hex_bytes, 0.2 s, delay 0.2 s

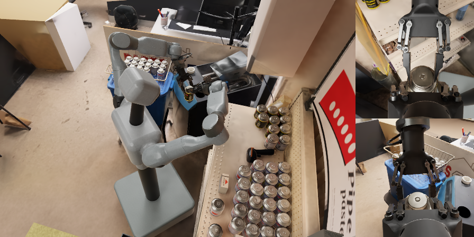R 81 1152 1128, -50 61 61, 77 0 63, 52. L 76 1181 1132, 37 84 -40, -74 0 -67, 65. Camera 1267, 0 80 60, 100 0 0

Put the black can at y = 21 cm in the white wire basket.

7D081C67F7BA7EE83C6BD62A7E36C48877FF730BAB
